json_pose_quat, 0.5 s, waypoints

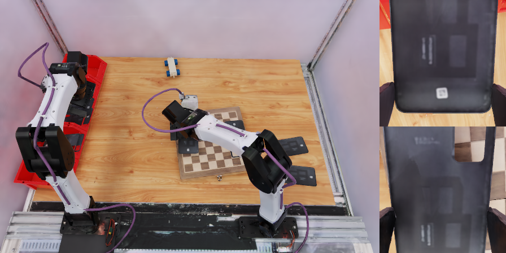R 320 -22 80, 54 0 -84, 4 -100 2, 76. L 391 360 159, 21 40 -89, 97 -16 16, 76. Camera -157 -26 992, 49 0 -87, 2 -100 1
{"right": {"position": [0.320, -0.022, 0.080], "rotation": [0.004, 0.959, 0.021, 0.282], "gripper": 0.076}, "left": {"position": [0.391, 0.360, 0.159], "rotation": [0.082, -0.731, -0.643, -0.214], "gripper": 0.076}}

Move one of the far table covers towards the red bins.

{"right": {"position": [0.302, 0.071, 0.086], "rotation": [-0.071, 0.940, 0.177, 0.282], "gripper": 0.063}, "left": {"position": [0.402, 0.397, 0.157], "rotation": [0.065, -0.704, -0.683, -0.185], "gripper": 0.063}}
